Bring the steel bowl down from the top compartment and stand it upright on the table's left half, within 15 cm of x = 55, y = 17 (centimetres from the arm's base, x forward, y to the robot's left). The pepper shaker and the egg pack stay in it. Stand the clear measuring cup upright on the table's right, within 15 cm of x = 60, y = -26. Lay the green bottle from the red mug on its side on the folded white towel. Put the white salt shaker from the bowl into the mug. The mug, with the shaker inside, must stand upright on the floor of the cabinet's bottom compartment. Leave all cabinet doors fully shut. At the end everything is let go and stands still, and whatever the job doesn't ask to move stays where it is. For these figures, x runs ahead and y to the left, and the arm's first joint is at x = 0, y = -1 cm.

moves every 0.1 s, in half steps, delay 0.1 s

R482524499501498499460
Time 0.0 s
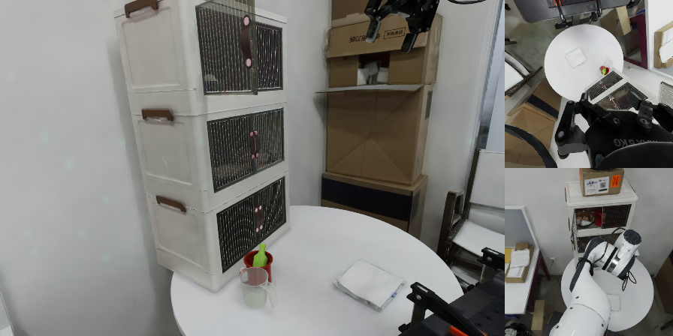C516 R572485406475596515406480473086e625419281

R462550496504494499460
R436582496508490497460
R428594496508490497461
R424598495508490497470
R422596496511490497479
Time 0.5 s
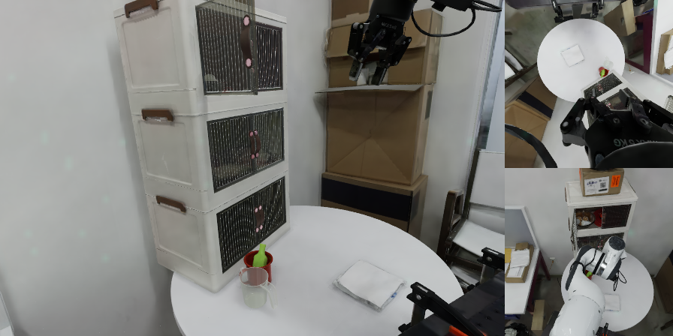C516 R559503404476595518408484465052e623417286

R422596496511490497488
R424596495508490497500
R425594496508490497500
R424594497508490497500
R424596495508488497500
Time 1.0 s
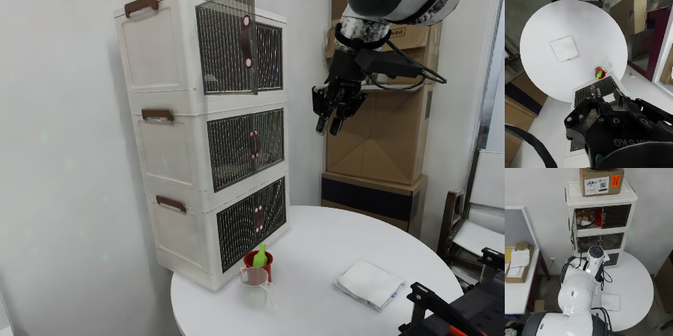C516 R539528402477595524412490454035e612414302

R424596497510488496500
R425596499511490497500
R424596497510490499500
R438582503507492499500
R459558507506494497500e451530567
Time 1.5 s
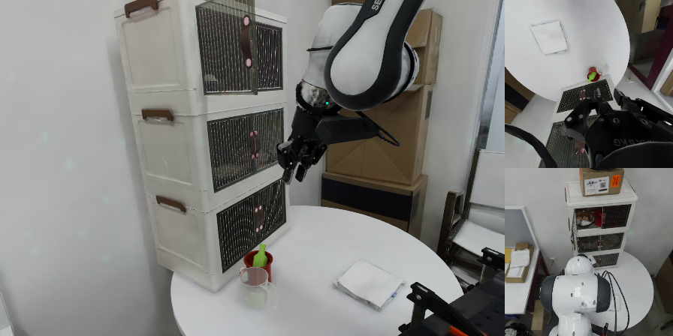C516 R520553400477593528417496445035e593417326

R448574502507494496500e420540553
R436596499508492497500
R429612506508490497500
R435614514508490497500
R439610513508492497500
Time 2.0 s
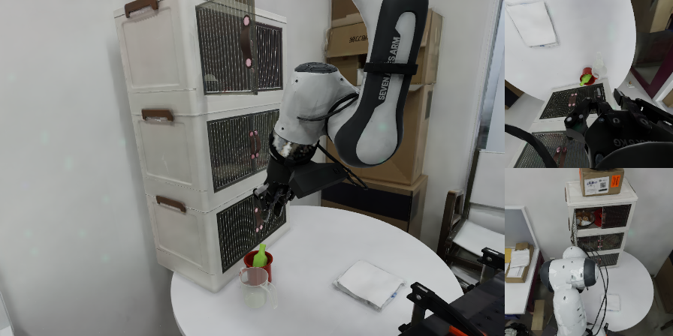C516 R506576400478592532421502439035e568432337

R448606516507494499500
R451608519507494499500
R453614521506494500500
R453614521506494500500
R470564513
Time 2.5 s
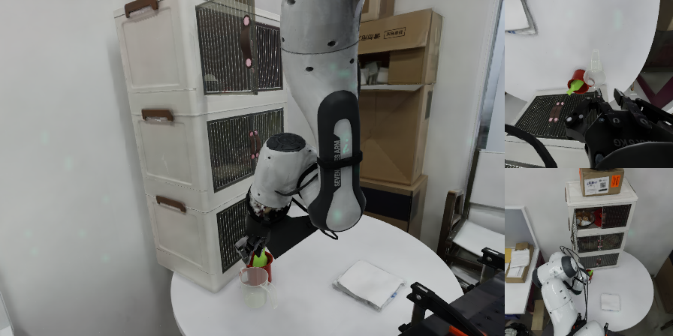C516 R494606403478591535425508434035e541459336

R487514507
R500482503
R504494499
R501504499
hold
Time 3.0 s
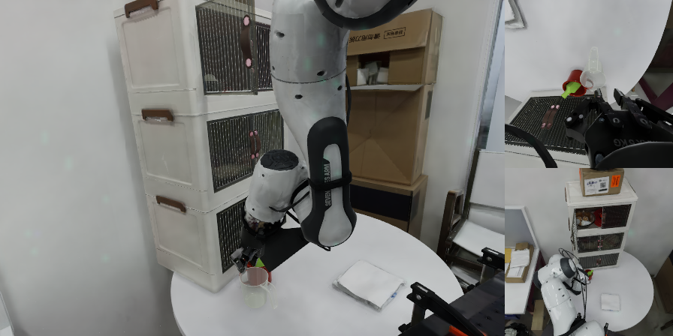C516 R491611404478590536426508433035e538467337

hold
hold
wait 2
R496520504
R490540510
R483564520
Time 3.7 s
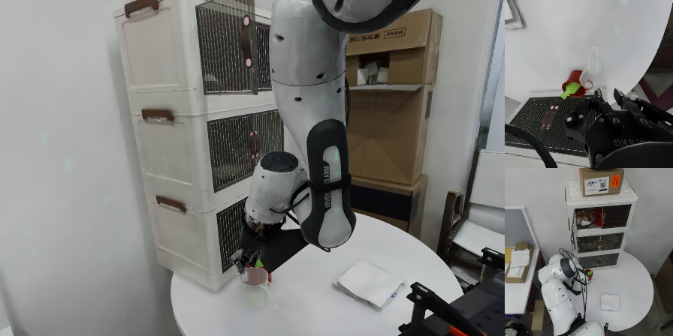C516 R491613405478591536426508433035e537469337

R479574524
R486568517
R492560509
R496528501
R496506501
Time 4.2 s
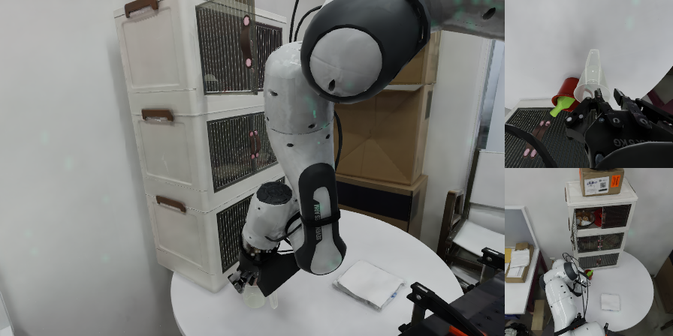C516 R488630408478591536426508433035e535484342

R497492503
R501496501
hold
hold
hold
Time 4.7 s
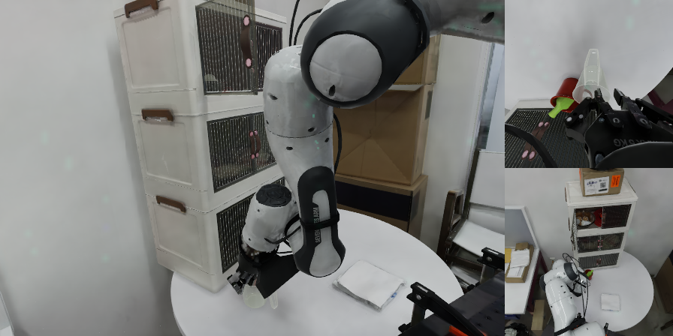C516 R488630408477590536426508433035e535485342

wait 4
R500500500500500500464
R500500500500500500464
R500500500500500500467
R500500500500500500477
R500500500500500500485
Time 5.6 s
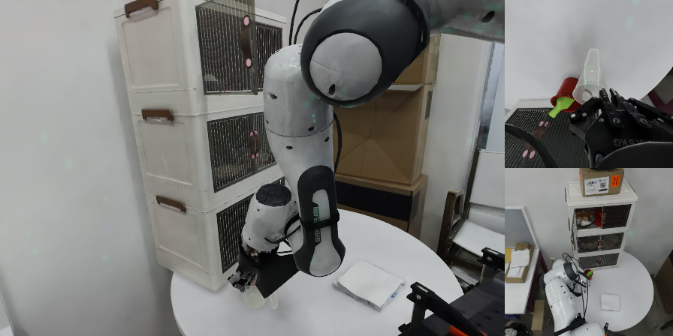C516 R488630408477590536426508433010e535485342

R500500500500500500493
R500500500500500500494
R500500500500500500494
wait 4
R503484492
R508466483
R552452493500510500494
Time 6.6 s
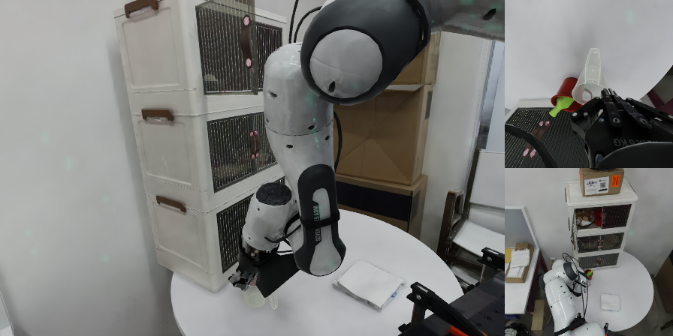C516 R488628407477591536426508433006e535483341

R592452510500518500494
R619462528499522501494
R616468536499526501494
R610478548500526500494
R608486553500526500494
